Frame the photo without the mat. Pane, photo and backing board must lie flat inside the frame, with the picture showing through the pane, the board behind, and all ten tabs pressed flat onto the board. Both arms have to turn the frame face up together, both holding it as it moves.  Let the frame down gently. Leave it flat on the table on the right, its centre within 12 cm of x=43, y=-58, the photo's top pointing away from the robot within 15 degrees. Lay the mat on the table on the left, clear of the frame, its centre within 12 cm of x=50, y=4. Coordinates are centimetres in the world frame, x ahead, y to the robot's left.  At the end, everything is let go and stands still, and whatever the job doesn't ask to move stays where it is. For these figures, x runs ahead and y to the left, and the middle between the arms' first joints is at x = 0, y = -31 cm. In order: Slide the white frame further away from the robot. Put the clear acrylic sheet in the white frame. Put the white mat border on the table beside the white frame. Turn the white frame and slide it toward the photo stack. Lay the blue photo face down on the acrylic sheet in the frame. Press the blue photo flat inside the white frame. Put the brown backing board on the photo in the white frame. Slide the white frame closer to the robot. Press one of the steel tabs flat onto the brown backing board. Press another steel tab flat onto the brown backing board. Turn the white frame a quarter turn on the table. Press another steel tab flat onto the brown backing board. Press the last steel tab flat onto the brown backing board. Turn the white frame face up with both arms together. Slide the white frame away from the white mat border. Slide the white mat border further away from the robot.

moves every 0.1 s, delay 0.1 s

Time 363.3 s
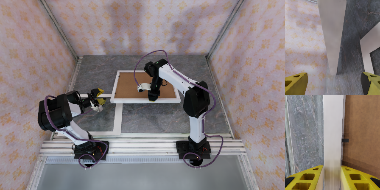C561 R514685348480593470500530595017 L437692362582514556504596471064

R498502503
R498502503
R498502503 L516496509502500500500
R498502503 L531491517504500500500
R499502503 L542495516503502499500
R499501503 L544504509499504497500
R499501503 L531508503497503497500
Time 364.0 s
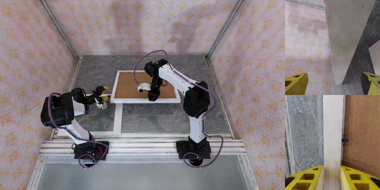C561 R514685348480593470500530595017 L447690366584512553502597474064

R498501503 L523509500497502498500
R498501503 L513506499
R498501503 L507505499
R499501503 L503505499
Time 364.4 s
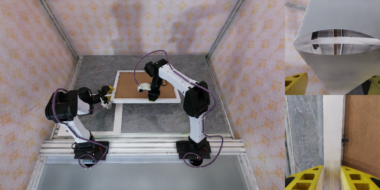C561 R514685348480593470500530595017 L453691367586512549502596473064

R499501503 L503506498
R499501503 L503506498
R498501502 L503506497
R498501502 L503506497
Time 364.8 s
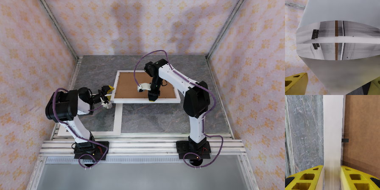C561 R514685348480593470500530595017 L453691367586512550503596473064

R499501502 L502504497
R499501502 L501502498
R499501502
hold
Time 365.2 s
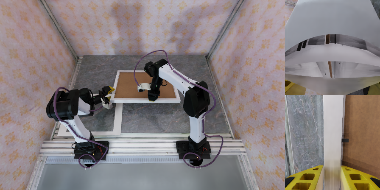C561 R514685348480593471500530595017 L454692366586512550503596471064

hold
hold
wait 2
L500500500499501500460
L500500500499501500460
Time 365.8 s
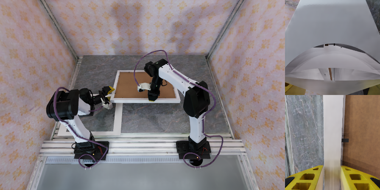C561 R513685348480593471501530595017 L454692366586512550503596471055

L500500500499501500460
L500500500500501500475
L500500500500501500476
L500500500500501500476
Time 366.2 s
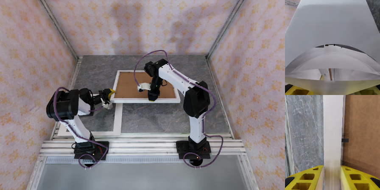C561 R513685348480593471501530595017 L454692366586512550503596471025

R500501501500500500530 L500500500500501500476
R500501501500500500530
R501500500500500499524
R504501496 L500498501
R505501495498500497500 L500498501
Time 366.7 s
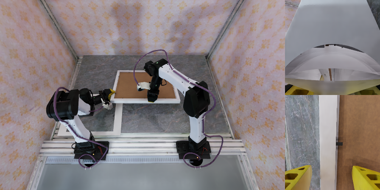C561 R512685349477594473500528596046 L454693366586513550502596471025

R506502496498500497500 L501498501
R506502496498500497500 L501498500
R507501493496499496500 L501498500
R509501490495499496500 L500498501
R508487495496498498500 L500498500
R506474502497497501500 L500498500
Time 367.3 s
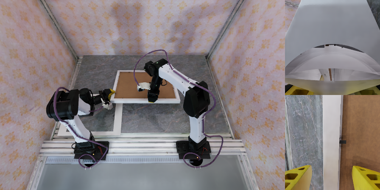C561 R513684348479593471500529596046 L454693366586513550502596471025

R510466515505496515500 L501498500
R516467522510497528500 L501498500
R529478523520497537508 L501498500
R530478527535496545508
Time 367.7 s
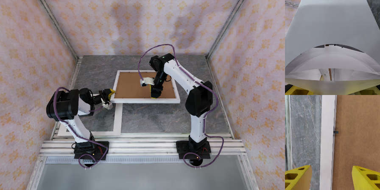C561 R518678353467591474497527596047 L454693366586513550502596471025

R529481525546493545508
R527483527553492543500
R527488528558491536506
R529490526561490531500
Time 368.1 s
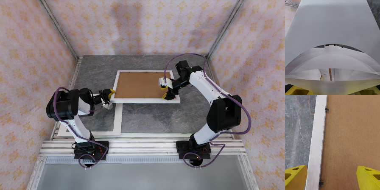C561 R533678355435576502496494600058 L454693366586513550502596471025

R530488524565490524506
R531485522569490519500
R534488519571490511500
R540497519572493503500
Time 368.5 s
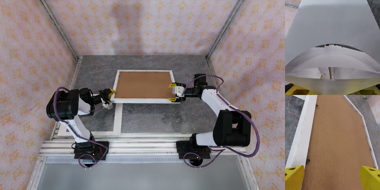C561 R544679357416545530503448585064 L454692367586513550502596473025

R543507519570496496500 L499501498497500498490
R544514517567499491500 L500503496495500498490
R542529515547504489500 L501505494494501498490
R541539513529510490500 L502507493493501498490
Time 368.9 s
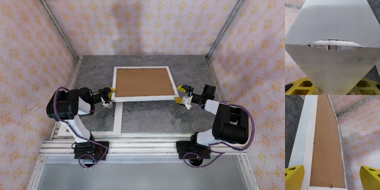C561 R556684359412517545508413549064 L454690368585511551502597476025

R527523510519507491500 L502506493497502500490
R512507505514503494500 L501504495502502502490
R503495502512500494500 L501504496503501503490
R501495501509500496500 L501504496503501503490
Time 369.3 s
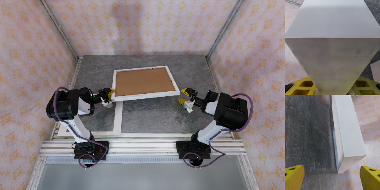C561 R565693362417515554505406534064 L454691367586512551506595469025

R500497499506500497500 L501503496503501503490
R500497499506500498500 L501503496503501502490
R499499498504500499500 L501503497
R500499498 L501502498
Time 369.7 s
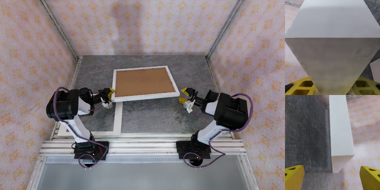C561 R565692362417515554503405530064 L454691367586512550503596472025

L501502498
hold
hold
hold
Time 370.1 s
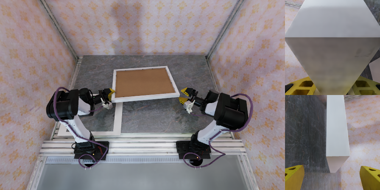C561 R565692362418514555502404528064 L454692366586512550503596473025

hold
hold
hold
hold
R493503512498495501500
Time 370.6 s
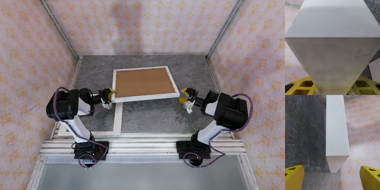C561 R565692362418514555503404528064 L454692366586512550503596473025

R486506524498490501500
R482507536498487501500
R478506538500486501500
R478505526500489500500
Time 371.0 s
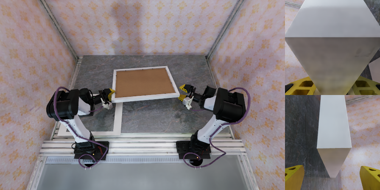C561 R562693370413513548501404529064 L454692366586512550503596473025

R479504516500491500500
R485503507500494500500
R491502505500497500500
R495502503
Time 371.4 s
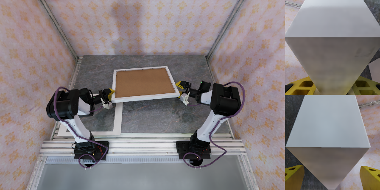C561 R557694375410513541499404529064 L454692366586512550503596472025

R496502503
R496502502
R496502502
R496501503
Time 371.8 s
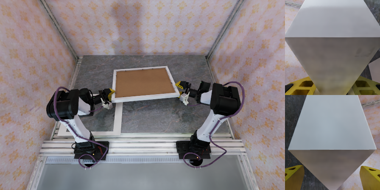C561 R557695375409513540500405530064 L454692366586512550503596472025

R498500503
R500499503
R501499502
hold
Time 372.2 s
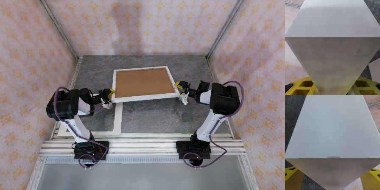C561 R556695375409513539499405530064 L454692366586512550503596472025

hold
hold
R501500501500500499460
R500500501501500499460
R500501500500500500460
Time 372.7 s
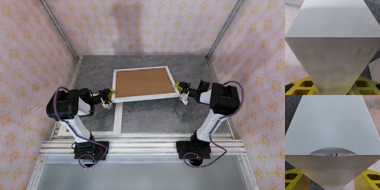C561 R556694376409513540499404529036 L454692366586512550503596472025

R500502499500500500474
R500502499500500500476
R500502499500500500476
R500502499500500500476
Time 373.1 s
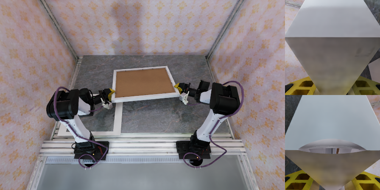C561 R556694376409513540499404529024 L454692366586512550503596472025

R500502499
R500502499
R500502499
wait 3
R499490495488500503490 L501492497488500497490
R498479490477500507490 L501484494476500493490
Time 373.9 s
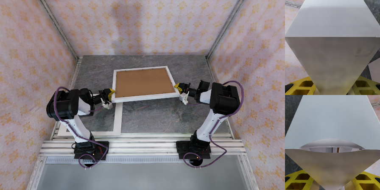C561 R556694376409513539499404528024 L454692366586512550503596472025

R498461491472500508490 L501467495471501490490
R497449491468500510490 L501457495468500488490
R497445494466500512490 L501455498466500486490
R497444494465499514490 L501453500466500484490
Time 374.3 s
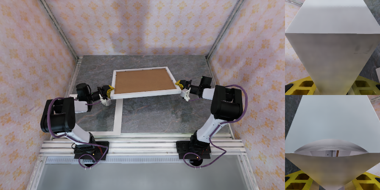C561 R556686377409517539500409541025 L454682367586516548506591459025

R497443495464499516490 L501451504465500483490
R495440494462499517490 L500448505464500482490
R495439494459499519490 L500444507462500481490
R494437494457500521490 L500442509461500480490
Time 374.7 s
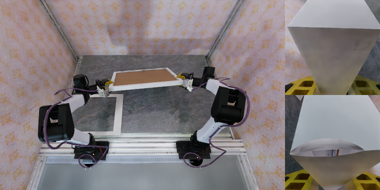C561 R557672382409523535504421561026 L454670372588520544514577437026

R494439496456500522490 L500441512462500480490
R493442499456500524490 L499442516463500480490
R493444503455500526490 L498447520463500479490
R493446504455500527490 L497450522462500479490
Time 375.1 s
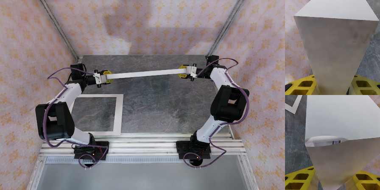C561 R557660386410527533510439578027 L455659377590521538521557420027

R492449504453500528490 L496456524461500480490
R492452504453501529490 L496460525459500481490
R492457506452501529490 L495468526458499483490
R493461508452502528490 L495474527457499484490
